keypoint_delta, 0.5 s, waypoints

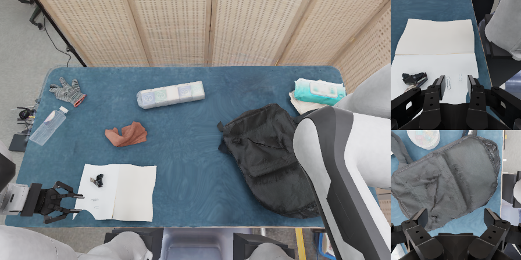R 292 541 157, 1 100 0, -8 0 -100, 85. L -425 779 27, 70 71 -5, -4 -2 -100, 34. Camera 853, -1 93 36, 100 1 0

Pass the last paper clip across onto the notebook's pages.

R500500502499500505499500496 L475426521502501491500498525
